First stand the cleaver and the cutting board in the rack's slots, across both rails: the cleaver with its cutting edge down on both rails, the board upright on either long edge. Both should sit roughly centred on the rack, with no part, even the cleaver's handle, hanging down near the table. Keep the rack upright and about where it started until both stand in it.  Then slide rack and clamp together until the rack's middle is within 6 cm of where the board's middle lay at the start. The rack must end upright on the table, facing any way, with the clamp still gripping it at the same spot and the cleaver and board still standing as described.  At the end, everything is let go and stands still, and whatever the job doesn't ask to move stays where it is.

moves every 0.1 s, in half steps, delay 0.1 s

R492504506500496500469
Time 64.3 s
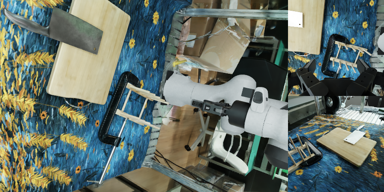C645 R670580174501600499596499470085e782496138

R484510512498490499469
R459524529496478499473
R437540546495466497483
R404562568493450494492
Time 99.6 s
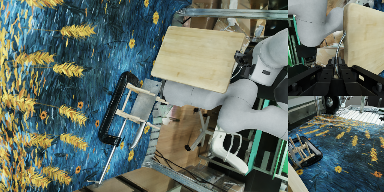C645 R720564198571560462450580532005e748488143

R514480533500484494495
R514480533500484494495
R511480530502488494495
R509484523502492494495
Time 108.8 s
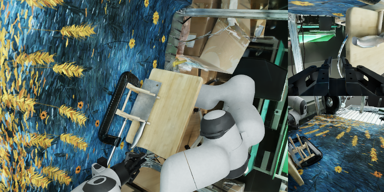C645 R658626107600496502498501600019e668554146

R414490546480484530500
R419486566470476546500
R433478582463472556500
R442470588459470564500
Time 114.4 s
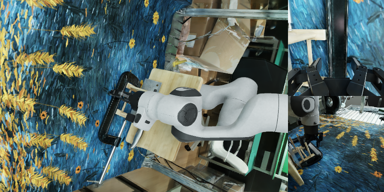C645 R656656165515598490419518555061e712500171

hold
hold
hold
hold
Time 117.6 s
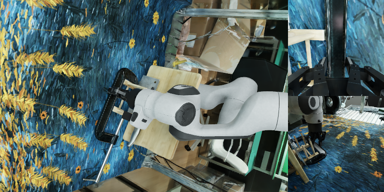C645 R651656170515599494418516555039e710501172

R496486507506500508490
R481486526507500506490
R464486544505500505490
R446486566505500505490
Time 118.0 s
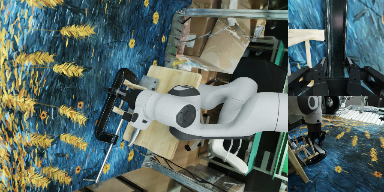C645 R651656170514599495417515555039e710501172

R427486591505500505490
R424486594505500505490
R415486604503500505490
R410486607
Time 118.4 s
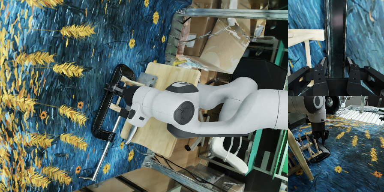C645 R646656176514599496418513556039e709502174

R422486593
R500500500500500500490
R500500500
R505500495
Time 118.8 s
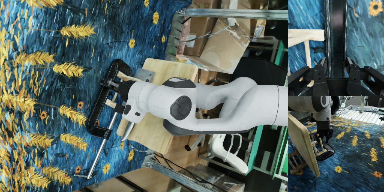C645 R643656179514599496418514556039e707504176

R507498496
R508496494
R508494494
R508492494
R510490494
R510490494
R510484494
R510476494
R510476494
R510476494
R510476494
R510476494
R510476494
R508476494
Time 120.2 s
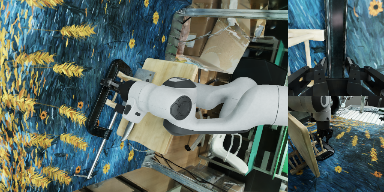C645 R643656179514599496418514556039e708504176

R507478496
R502478499
R497480503
R492482506
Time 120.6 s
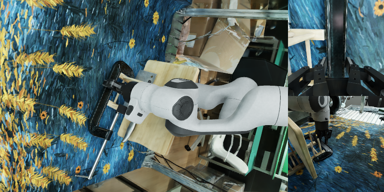C645 R646655178515599495419515557039e709503175

R489484510
R489486510
R489488510
R491490510
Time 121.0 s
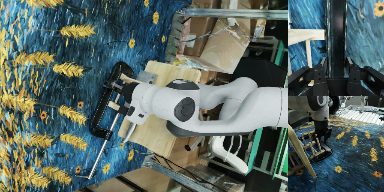C645 R645654177514599496419514556039e710502174

R491492512
R493494513
R495496511
R496498509
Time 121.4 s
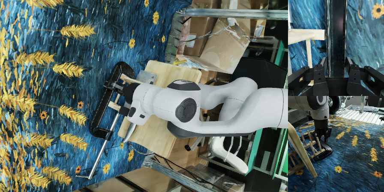C645 R645653178513599496418513556039e710501174

R496500509
R498500508
R498500508
R498502506
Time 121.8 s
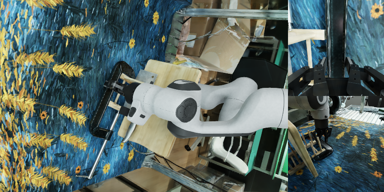C645 R644653178513599496418513555039e710501174

R499502504
hold
hold
R499504498
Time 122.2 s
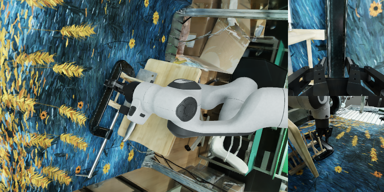C645 R644652179514599496418513556039e710502174

R499504498
R495504503
R489504510
R475506526
R460510541
R445512560
R432514571
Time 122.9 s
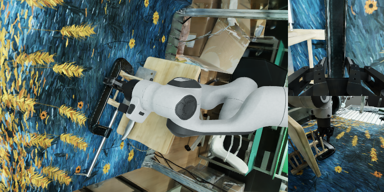C645 R642652183514599497418514556039e709503175

R439516561
R436518564
R433518565
R443518551
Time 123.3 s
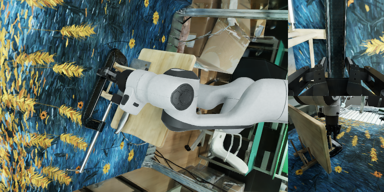C645 R634651193514599497419514556039e707506179

R437522558
R433524565
R442526555
R436528564
